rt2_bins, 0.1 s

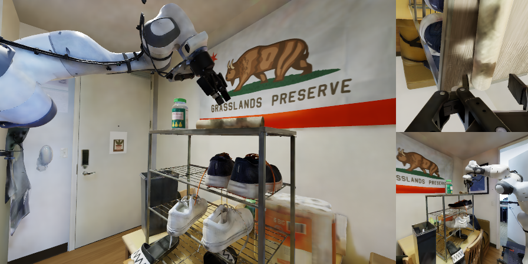R 673 -159 725, 45 -32 -83, 89 23 39, 56. Camera 257 -506 601, 66 75 3, 75 -66 2

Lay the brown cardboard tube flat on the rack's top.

0 125 128 130 128 128 128 93
